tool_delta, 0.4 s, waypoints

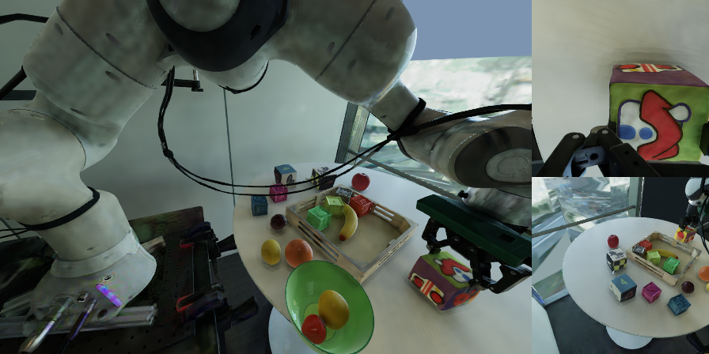R 403 355 233, -1 100 -3, -22 3 97, 69. Camera 427, 1 48 88, 100 -2 0

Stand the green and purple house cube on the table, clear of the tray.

R488501512497498498460
